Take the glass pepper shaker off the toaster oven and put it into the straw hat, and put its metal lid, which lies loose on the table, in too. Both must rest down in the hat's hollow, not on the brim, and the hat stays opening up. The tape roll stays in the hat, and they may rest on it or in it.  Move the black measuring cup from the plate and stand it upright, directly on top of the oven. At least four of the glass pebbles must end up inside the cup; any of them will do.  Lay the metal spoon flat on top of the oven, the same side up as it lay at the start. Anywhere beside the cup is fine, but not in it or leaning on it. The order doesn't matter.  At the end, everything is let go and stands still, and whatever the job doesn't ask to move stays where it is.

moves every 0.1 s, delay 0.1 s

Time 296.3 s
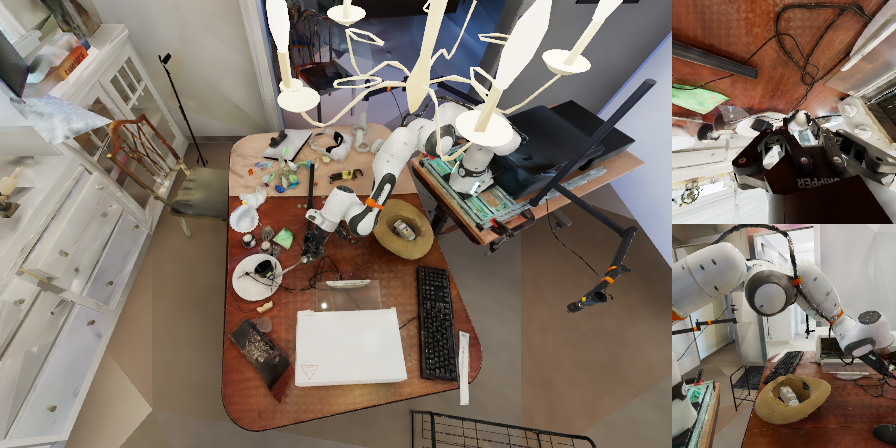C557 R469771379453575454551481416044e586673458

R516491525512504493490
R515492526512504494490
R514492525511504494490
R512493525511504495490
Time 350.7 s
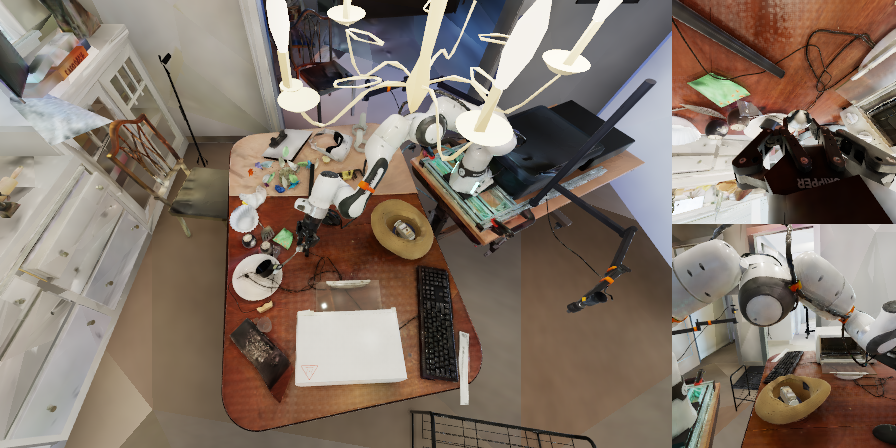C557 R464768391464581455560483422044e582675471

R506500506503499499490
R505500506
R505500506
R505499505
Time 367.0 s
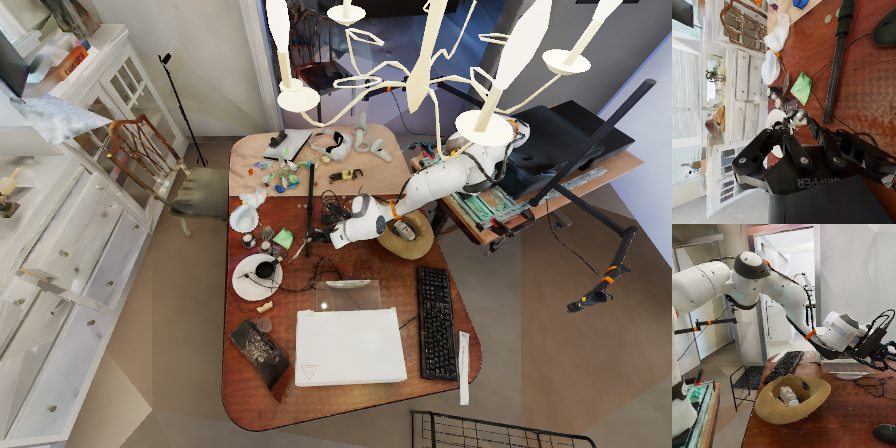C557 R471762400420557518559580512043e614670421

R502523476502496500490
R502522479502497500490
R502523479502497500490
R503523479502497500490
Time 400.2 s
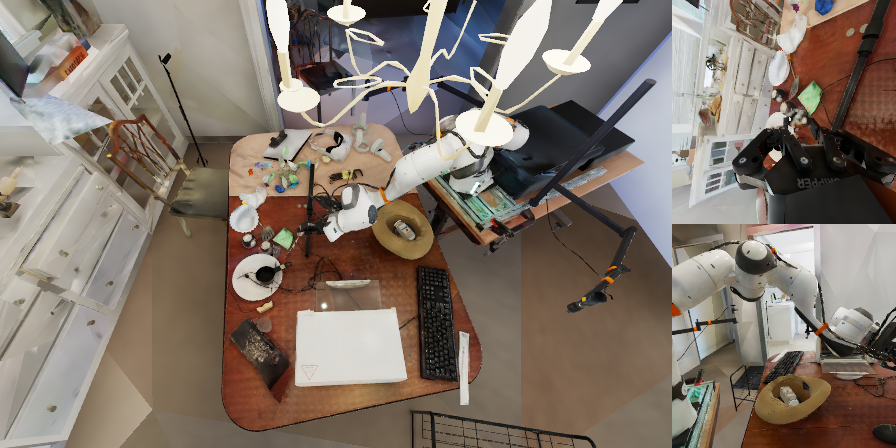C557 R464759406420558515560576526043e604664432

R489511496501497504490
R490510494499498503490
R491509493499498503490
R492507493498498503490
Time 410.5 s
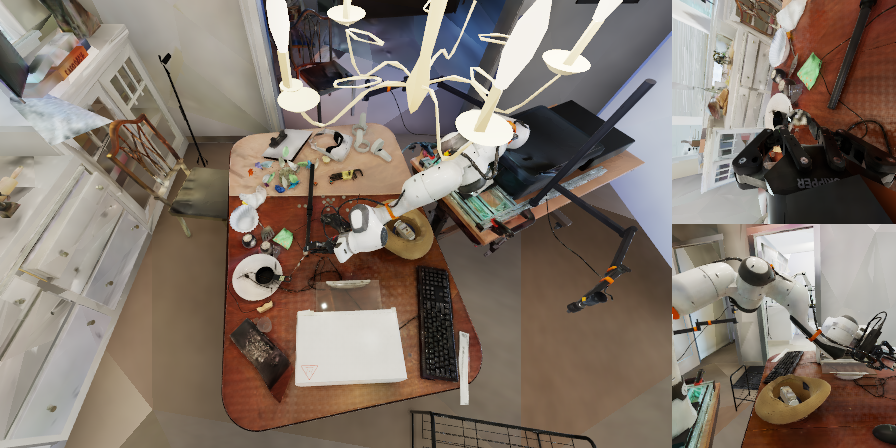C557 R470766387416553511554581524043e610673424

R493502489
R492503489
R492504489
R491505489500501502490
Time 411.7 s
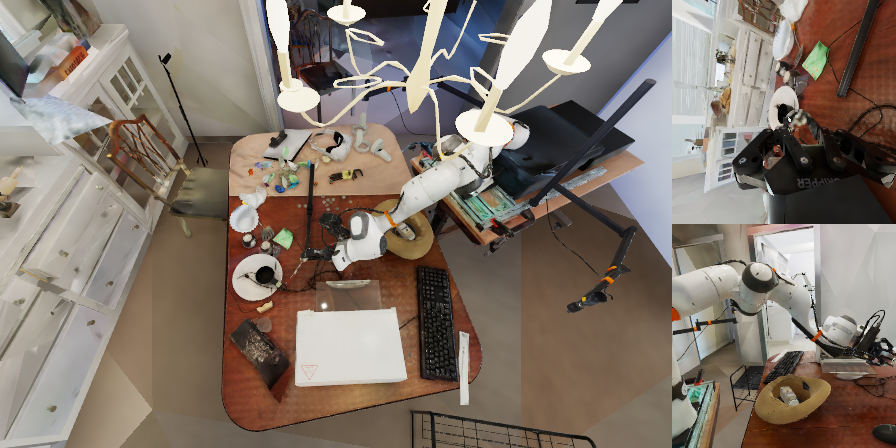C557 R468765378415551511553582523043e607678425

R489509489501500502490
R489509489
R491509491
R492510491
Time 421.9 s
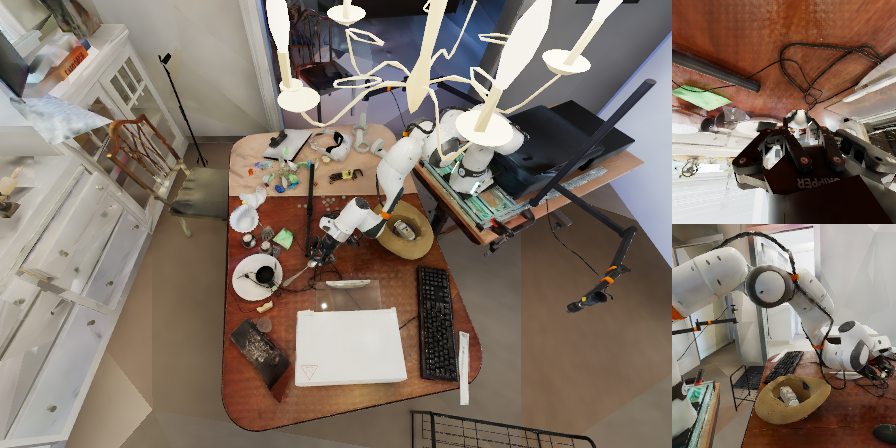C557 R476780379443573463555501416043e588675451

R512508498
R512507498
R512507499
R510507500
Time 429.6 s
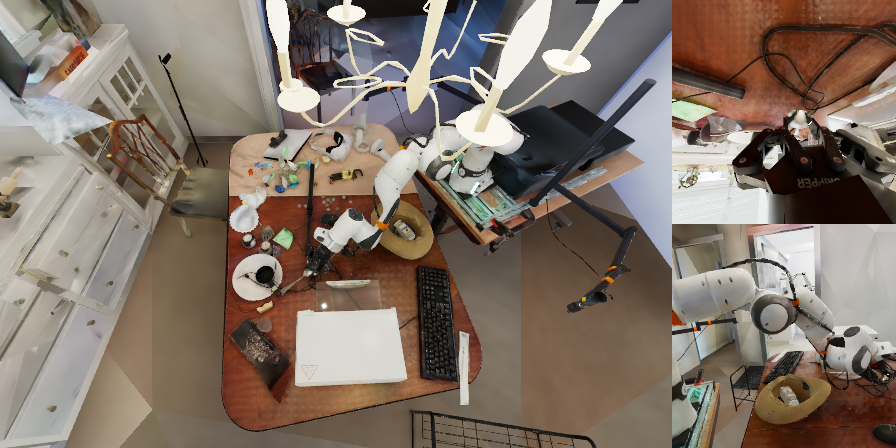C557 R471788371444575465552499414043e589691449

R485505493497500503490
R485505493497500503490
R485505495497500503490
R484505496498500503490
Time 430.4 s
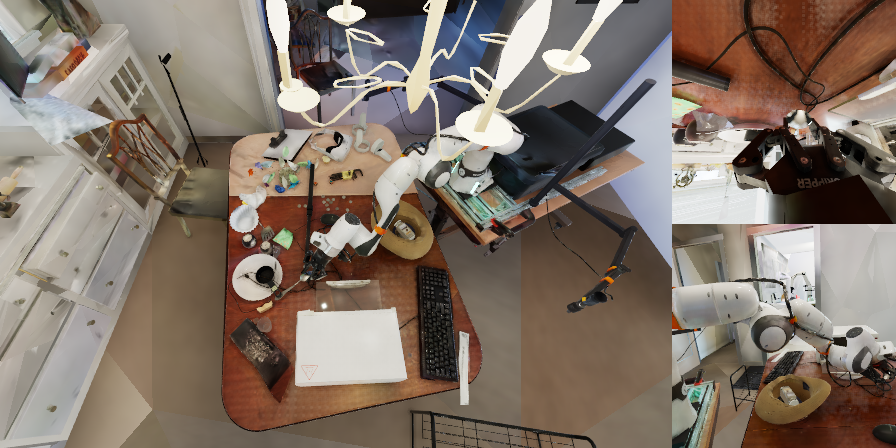C557 R467789366443574463553498415043e591703449

R489504507498501503490
R490503507499501503490
R492502507
R492502506
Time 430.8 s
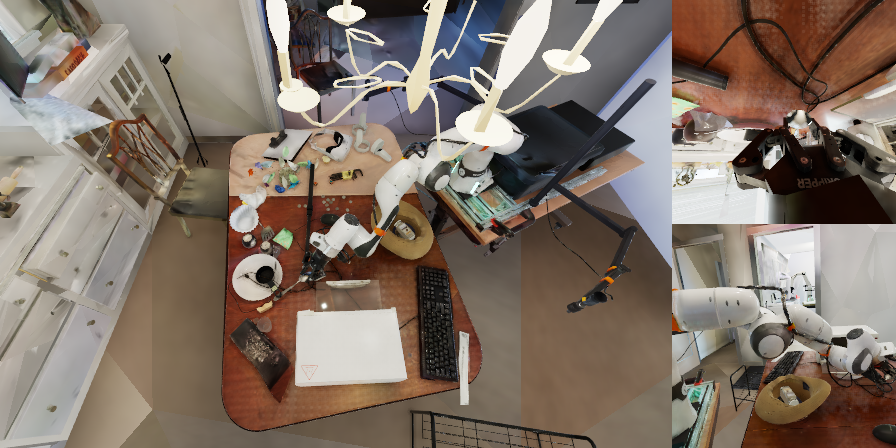C557 R466790366443573463553498415043e592707448

R493500506
R492496504498501502490
R491491503498501502490
R491489502
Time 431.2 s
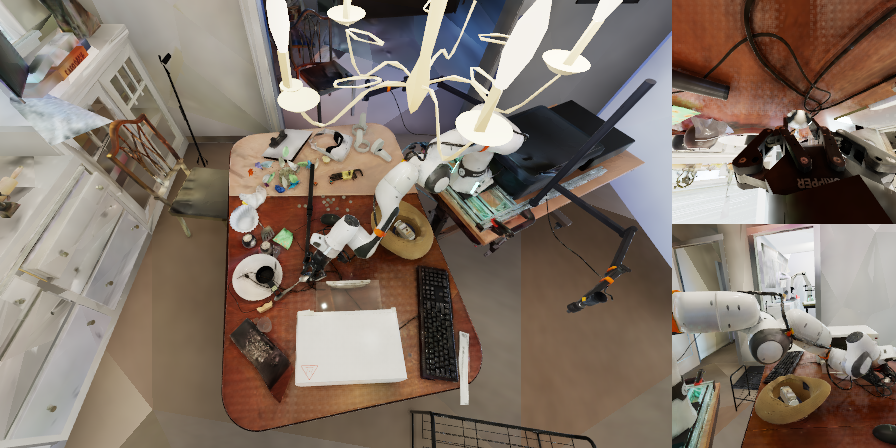C557 R466793367442573463553498415043e593711449

R494491501
R498496500
hold
R502502499
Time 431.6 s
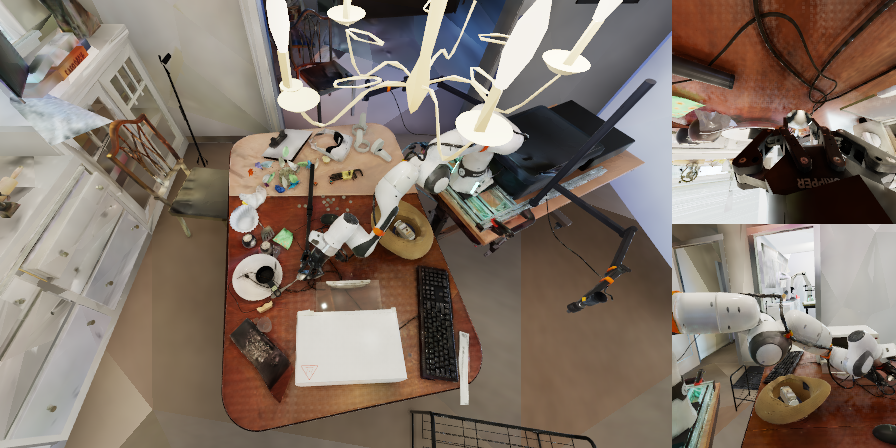C557 R464790368441571462552498415043e593712449

R502502499
R502501499
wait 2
R501499500
R500497501500500501490
R499496502
R498495503
R497493504499500502490
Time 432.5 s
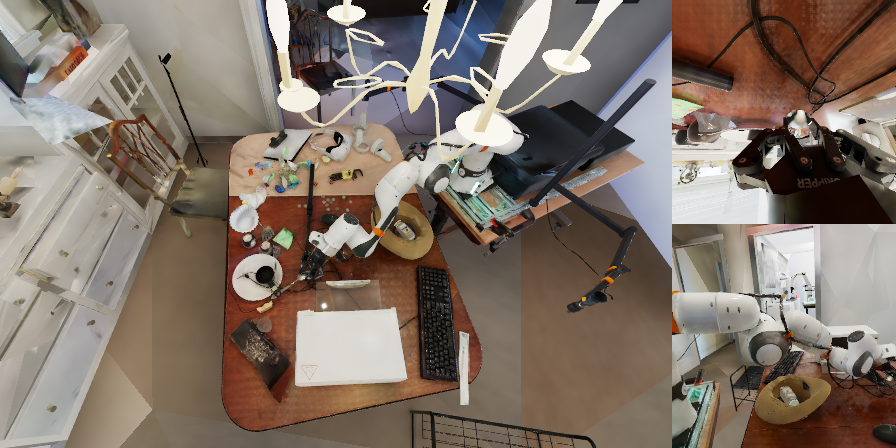C557 R464790367441571462552498415043e593712449

R496492506
R496492507499500503490
R496492508
R497492508
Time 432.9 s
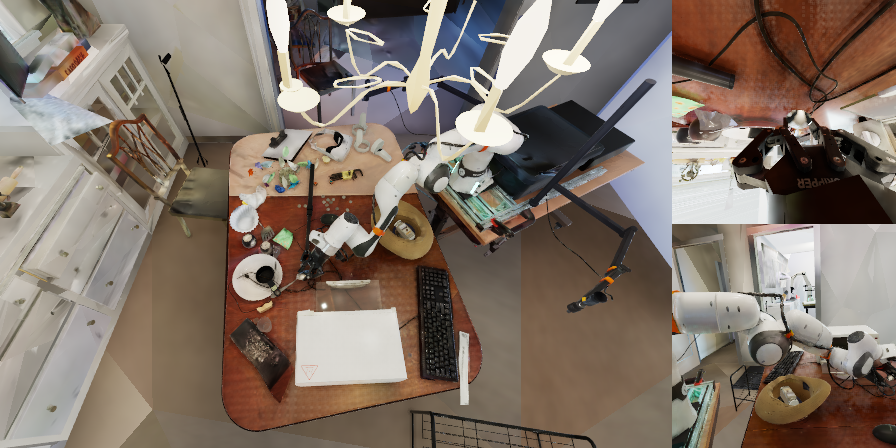C557 R463789368440570461552498415043e593711450

R497492507499500502490
R498492508
R498492508499500502490
R498492508499500502490
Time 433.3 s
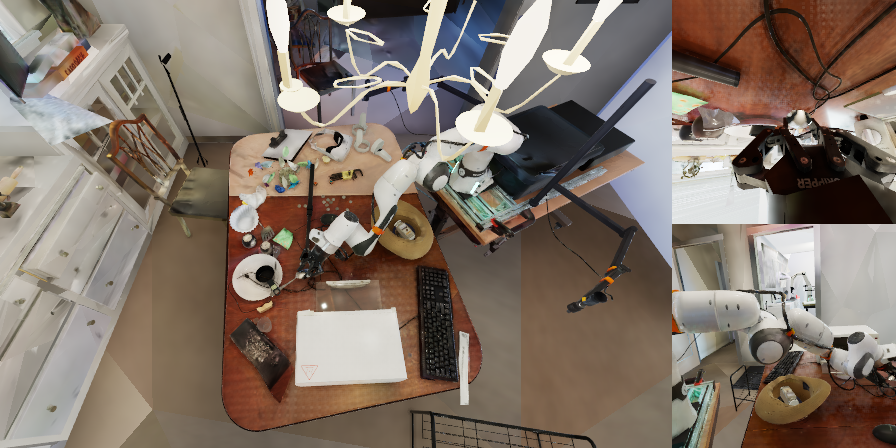C557 R463788369439568460553498415043e592710450

R498492508499501502490
R498492508498501503490
R498493509498501503490
R499493509498500502490
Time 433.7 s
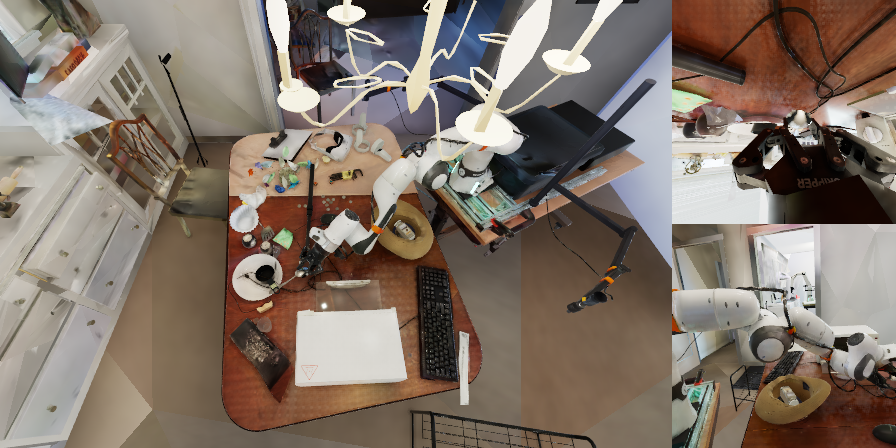C557 R462787371437566459552498415043e591708451

R498493509498500502490
R498492509
R499491507498500502490e495484502
R499491506
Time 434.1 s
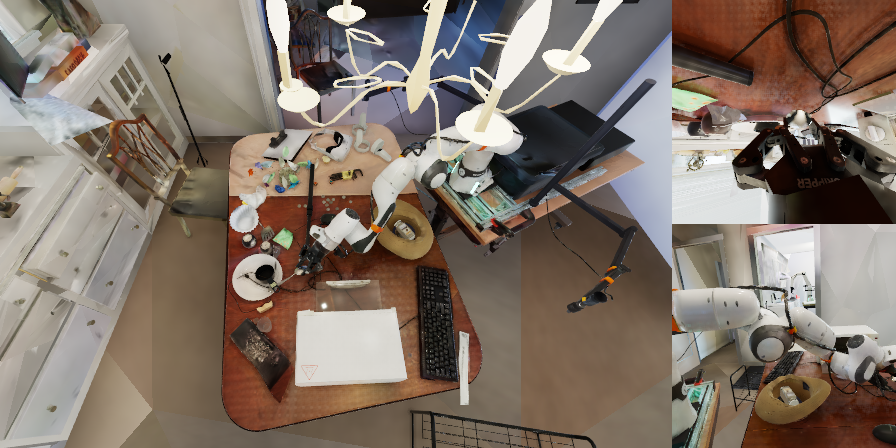C557 R461787373435564458552497415043e590707452

R499490506498499502490
R499490507
R498490509
R499489508499499501490
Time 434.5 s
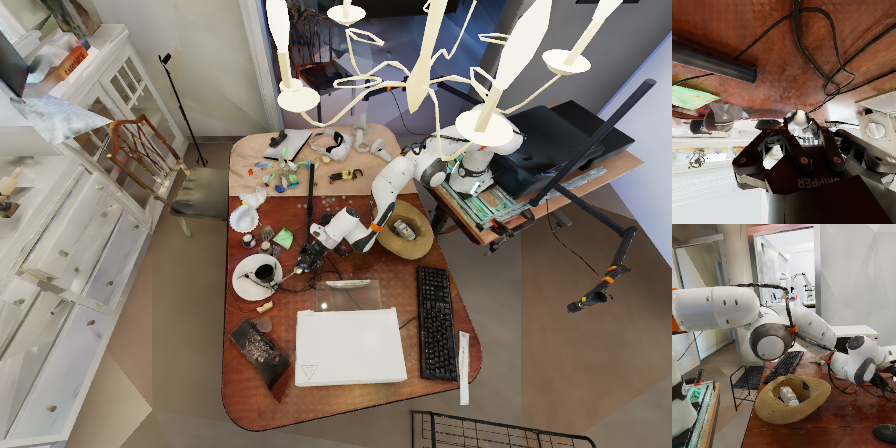C557 R460786374434563458552497415043e590706453

R499489507499498501490
R499488506
R499488507
R499487507500497501490
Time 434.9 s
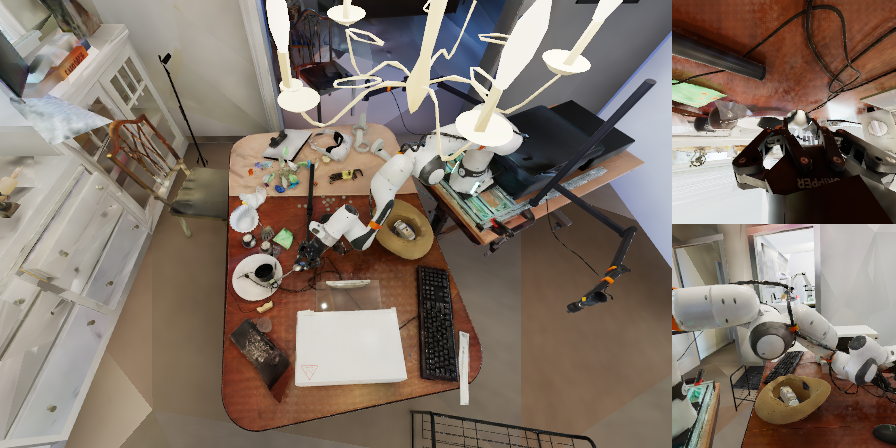C557 R459784376434562457553497415043e588704454

R500487507501497501490
R500487507502497501490
R500486507502497501490
R500486507503497501490
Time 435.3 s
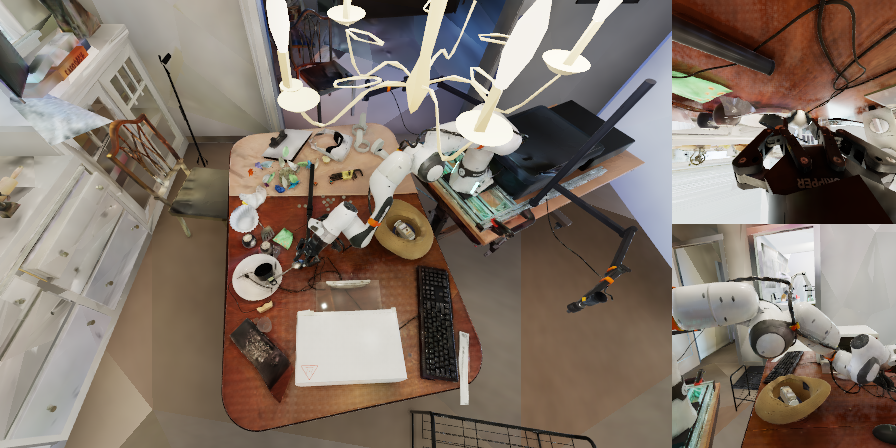C557 R458782378434562457554498416043e587702456

R500487507503497500490
R501489506502497500490
R502492504
R503495503
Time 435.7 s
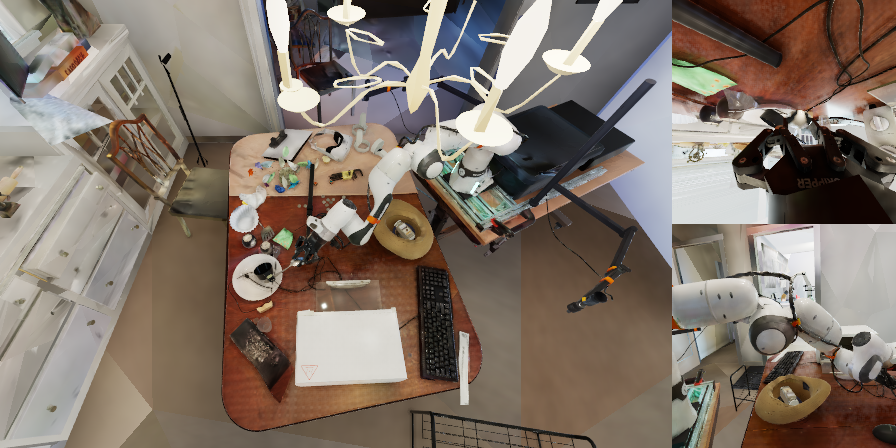C557 R457779380434562457555500416043e586699457

R504497502
R504497501
R503496501
R502496502
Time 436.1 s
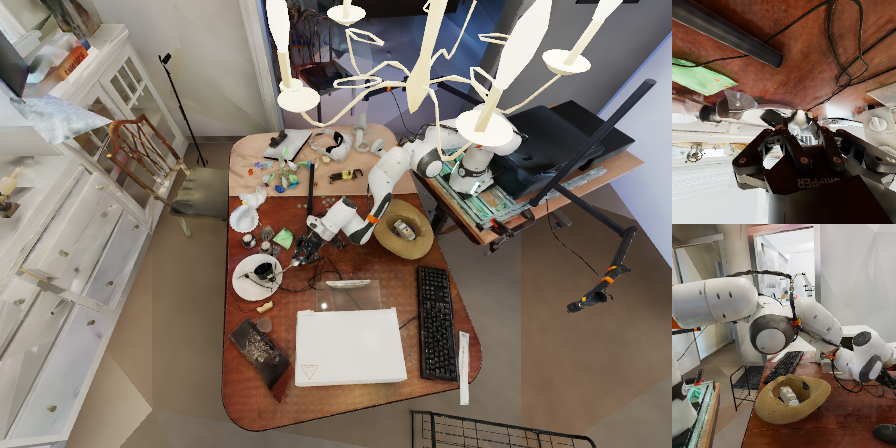C557 R458780380435562457556500417043e586698458

R501496502
R501498502
hold
hold
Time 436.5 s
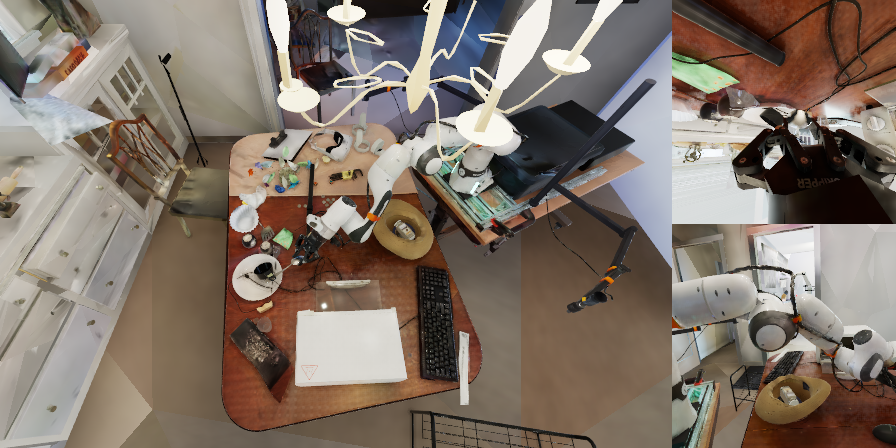C557 R458778380436563456557501418043e585696459

hold
hold
hold
hold
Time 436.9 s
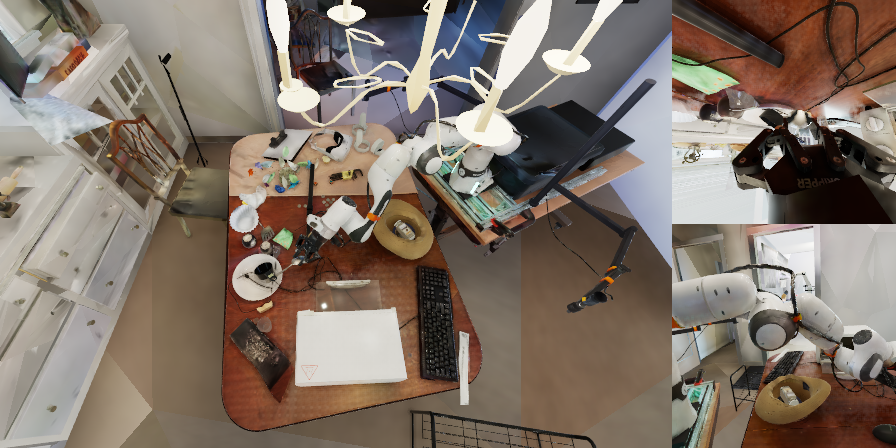C557 R458779380436563456557501418043e585696459

hold
hold
hold
hold
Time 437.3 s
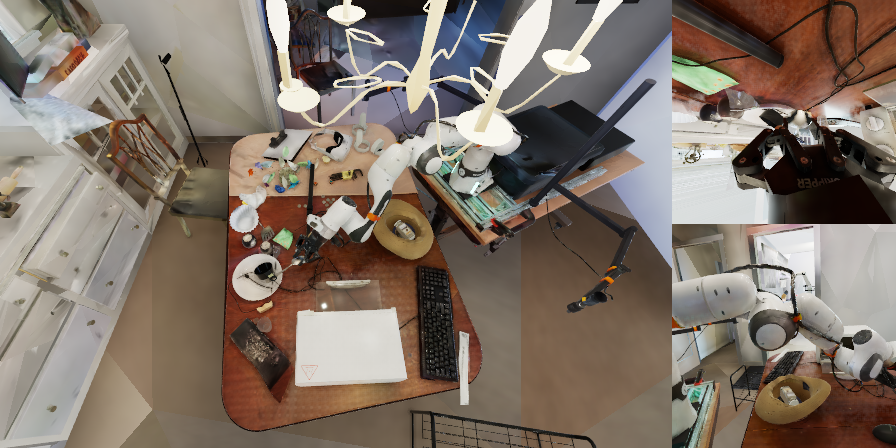C557 R458778380436563456557500418043e585696459

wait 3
R499499502501499500490
R500499504503498500490
R500498507504497500490
R501497508504496500490
R502496509505495499490
R504496510506494498490
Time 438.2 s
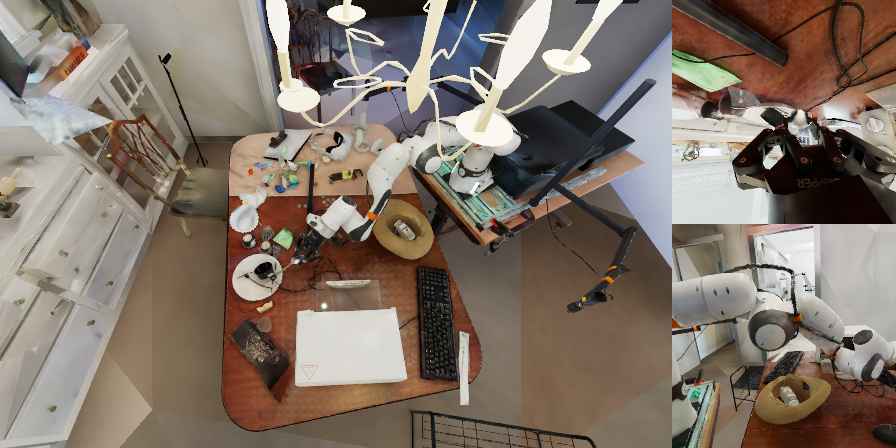C557 R458778382436563456558503419043e585695460

R505496510507494498490
R506496509507494497490
R507496509507494497490
R508497509507493497490
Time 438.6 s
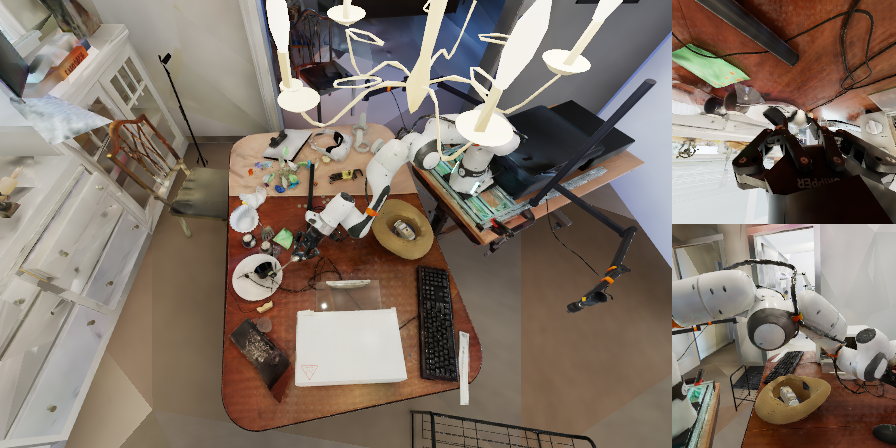C557 R457777384437564456561506421043e584693463

R508497509507493497490
R508497510507493497490
R508497510507493498490
R508497510507493498490
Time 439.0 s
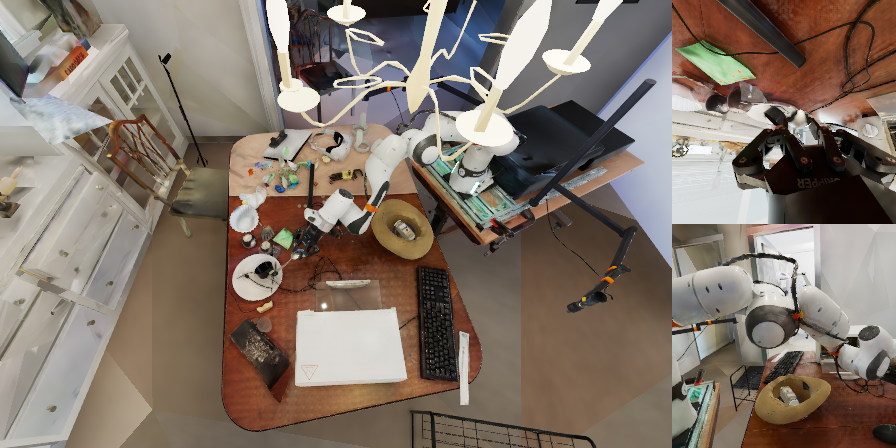C557 R457776387439566456564509424043e583691465

R507497510508493498490
R507497510508493497490
R507496510507493498490
R507496510507493498490
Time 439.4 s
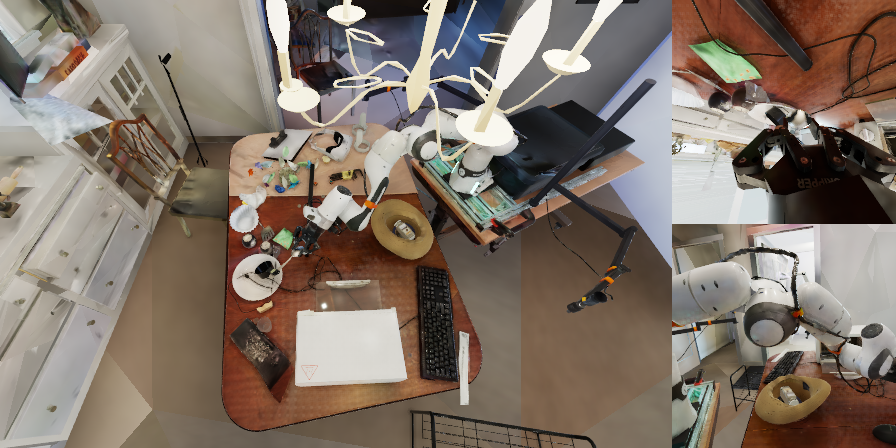C557 R457775389441568457568513428043e582688468

R507496510507493498490
R507497510507493498490
R506496510507493498490
R506496510507493498490
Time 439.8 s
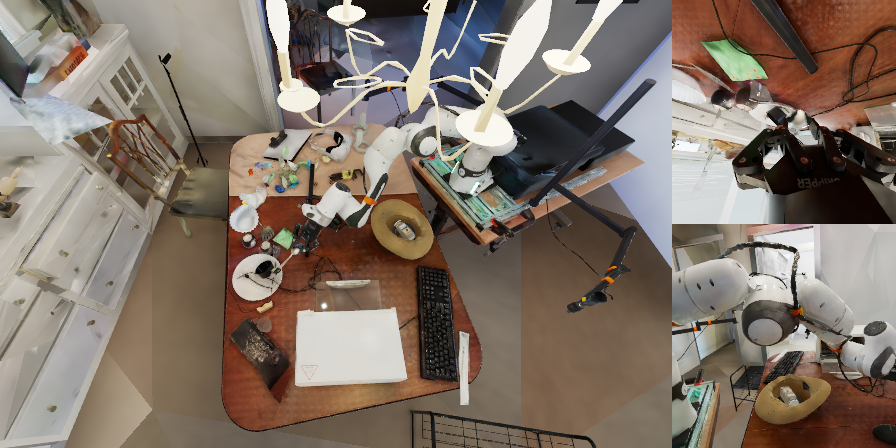C557 R457774392442570457571517431043e582686471

R506496510507493498490
R506496510507493498490
R506496510507493498490
R505496510507493498490
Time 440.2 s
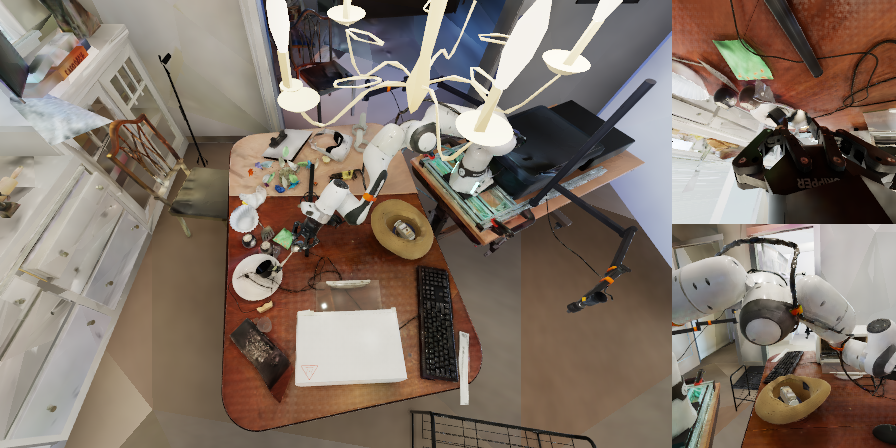C557 R457773394444571458574520435043e581685473

R506496508506494498490
R506497505504495498490
R507498503503496498490
R507499501503497498490
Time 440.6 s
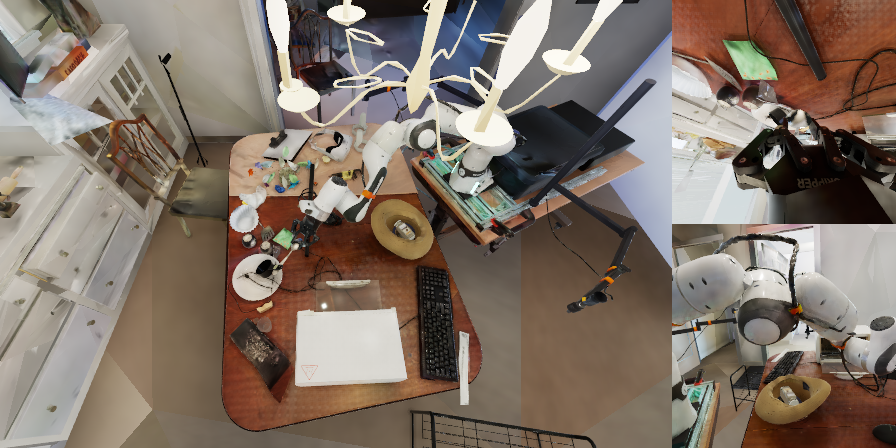C557 R457772396445573458576522438043e581684475

R507499501503497498490
R506499501503497498490
R505498502502498498490
R503498502
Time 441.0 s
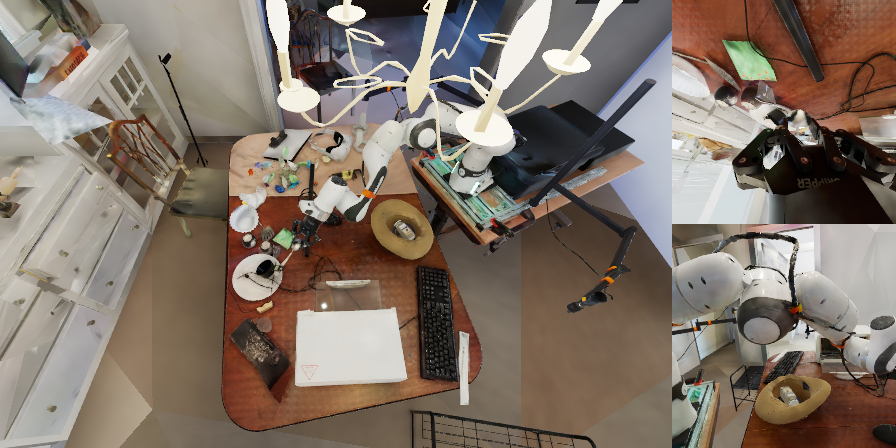C557 R458773396447574459577522440043e581683475

R502499502
hold
hold
hold
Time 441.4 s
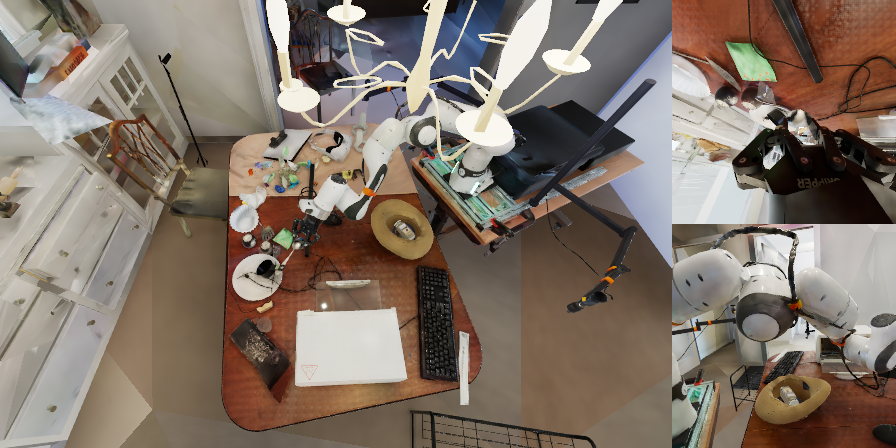C557 R459772397448575459578522441043e581681476

hold
hold
hold
hold
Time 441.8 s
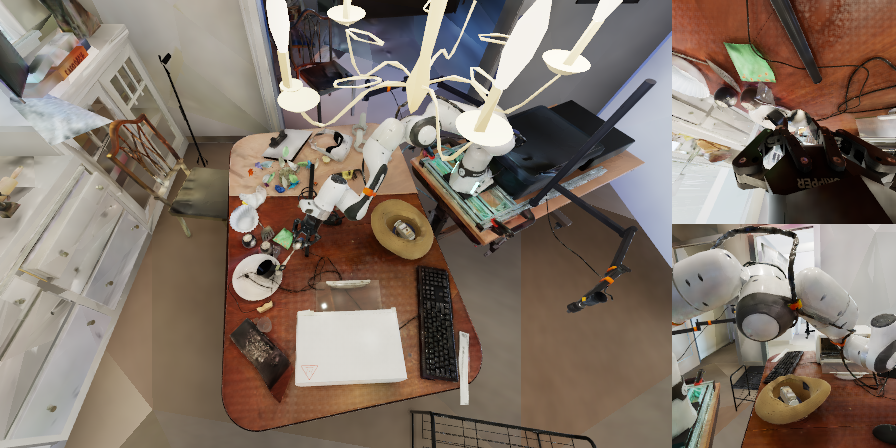C557 R459772397448575459578522441043e581681476

hold
hold
R498499502501499501490
R498498504502497502490
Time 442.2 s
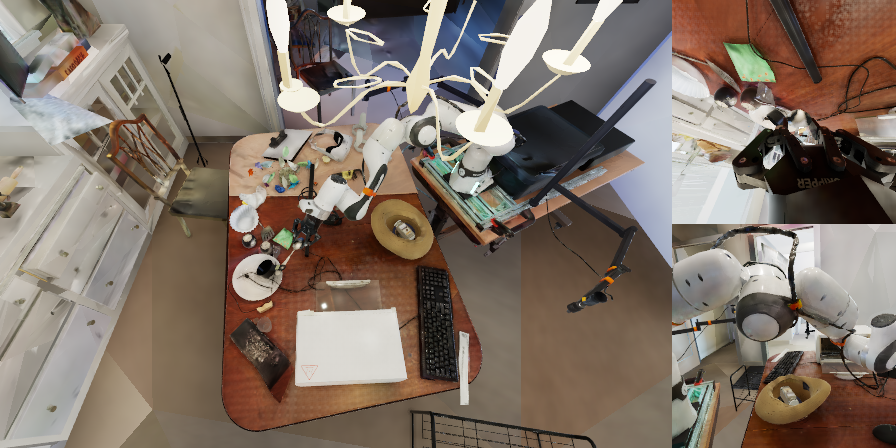C557 R459772397448575459578522441043e581681476

R497497507503496502490
R497497509504496501490
R497497510504496501490
R497497510505495501490
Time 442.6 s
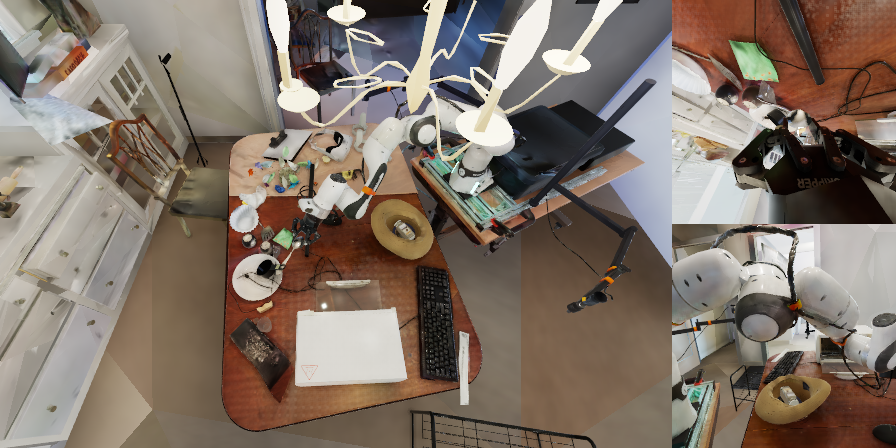C557 R458772398448575459580524444043e581681477

R497496510505495501490
R497496510505495501490
R496496511505495502490
R495496511505495502490
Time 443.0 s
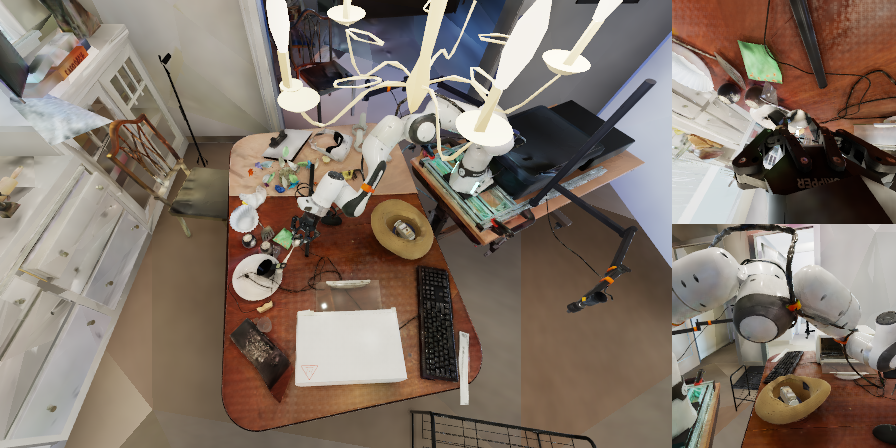C557 R458771400450576459582527449043e581681479

R495496511505495502490
R495496511505495502490
R494496511505495502490
R494496511505495502490
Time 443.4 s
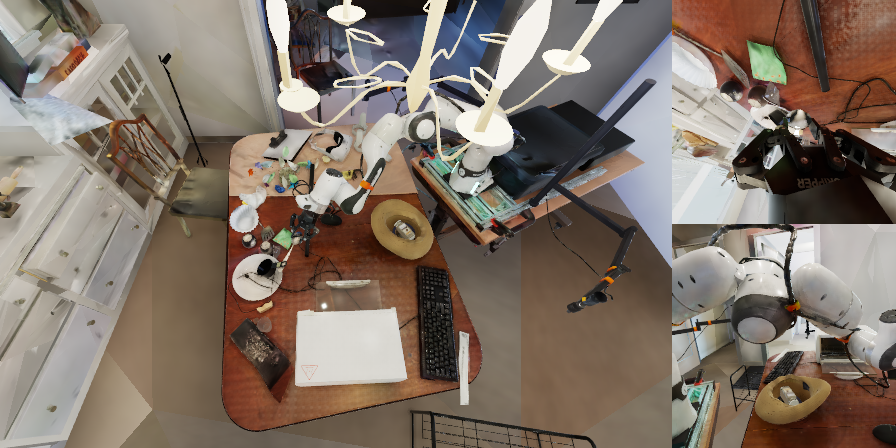C557 R457770403451577459584529455043e581680481

R493496512505495502490
R492496512505495503490
R491497512506495503490
R491497512506496503490
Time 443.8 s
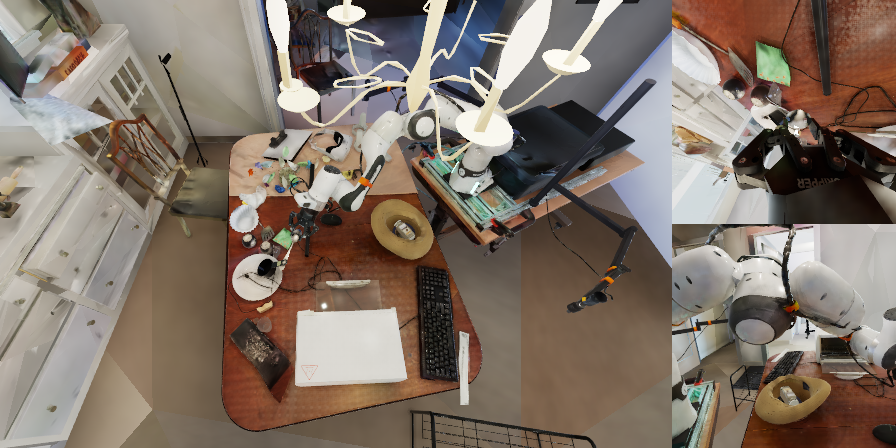C557 R456769405453578459586532461043e580680482

R491498511505496503490
R490497511505496503490
R491498509504497502490
R492500508503498502490
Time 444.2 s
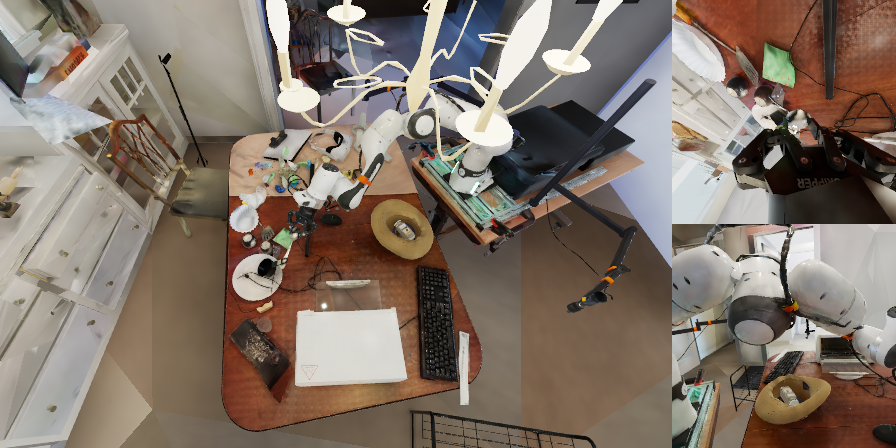C557 R455768407453579460587535466043e580680483

R493501506
R494502505
R494503504
R494502504
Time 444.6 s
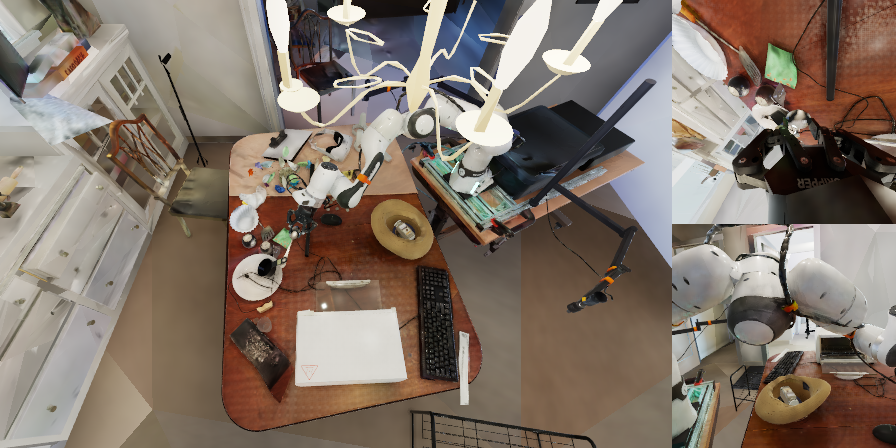C557 R455767407454579461588536468043e580680483

R495502504
R496503503
R497503501
R498502500
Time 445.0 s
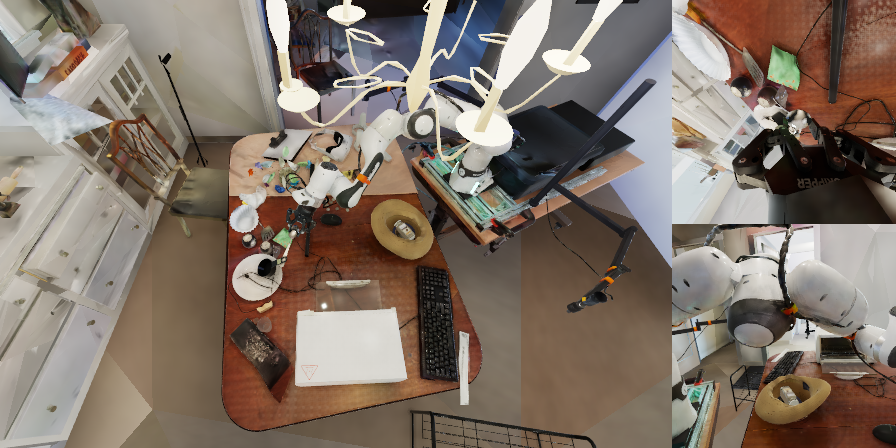C557 R454768409453579461588537469043e580681484

R499500499
hold
R501498499
R501499499
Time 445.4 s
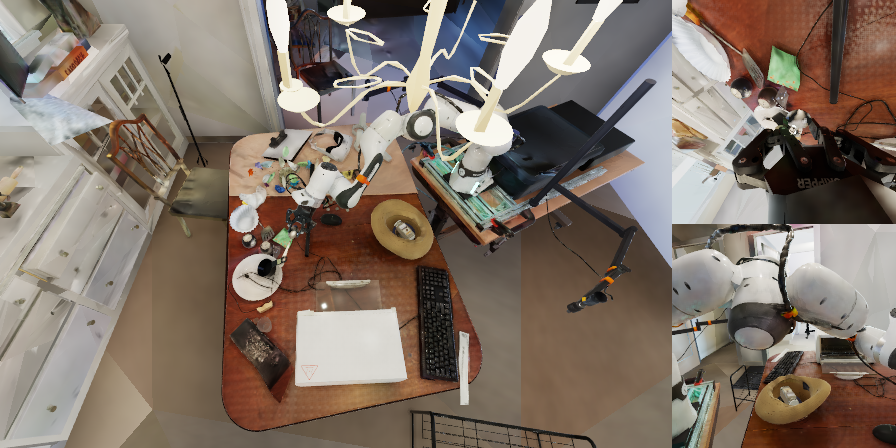C557 R453768409452579461587537468043e580682484

hold
hold
R501497498502500499490
R500495498504500498490
R499492497506500498490
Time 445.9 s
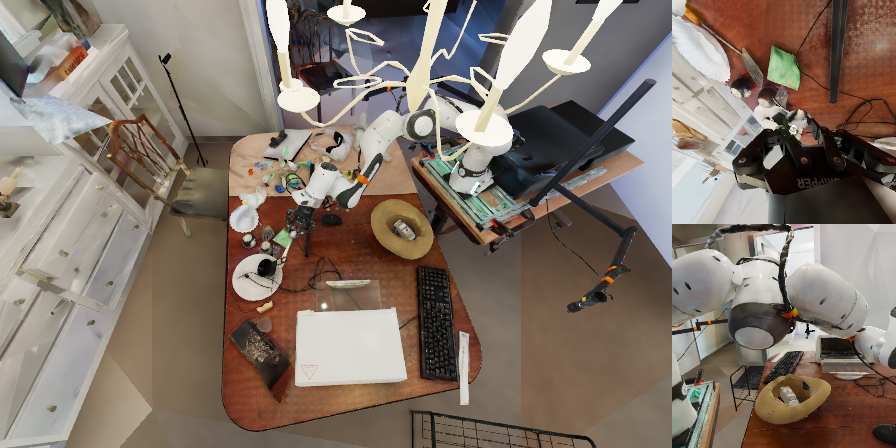C557 R453768408453579461587536468043e580682483

R498490498507500498490
R498489499507500498490
R498490501507500498490
R498491502507500499490
